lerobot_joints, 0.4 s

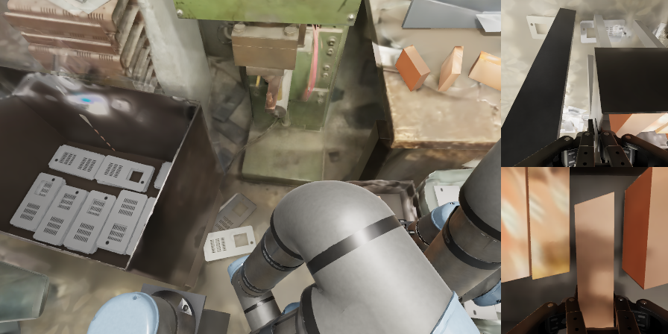R joints -60 -128 -155 15 92 -70, 303 -269 -134, 0 5 -100, 99 15 1, 34. L joints -144 -146 -144 57 73 -160, 94 -191 -98, 11 -64 -76, 99 17 0, 6. Camera 60 57 762, 45 14 -88, 18 -98 -7
{"right_j1.pos": -60.3, "right_j2.pos": -128.1, "right_j3.pos": -155.2, "right_j4.pos": 14.6, "right_j5.pos": 92.2, "right_j6.pos": -69.6, "right_grip.pos": 38, "left_j1.pos": -144.3, "left_j2.pos": -145.7, "left_j3.pos": -143.9, "left_j4.pos": 57.0, "left_j5.pos": 73.2, "left_j6.pos": -160.0, "left_grip.pos": 6}

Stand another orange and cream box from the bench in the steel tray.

{"right_j1.pos": -58.9, "right_j2.pos": -129.6, "right_j3.pos": -157.9, "right_j4.pos": 18.8, "right_j5.pos": 92.2, "right_j6.pos": -68.4, "right_grip.pos": 0, "left_j1.pos": -144.2, "left_j2.pos": -145.7, "left_j3.pos": -143.9, "left_j4.pos": 57.0, "left_j5.pos": 73.2, "left_j6.pos": -160.0, "left_grip.pos": 0}
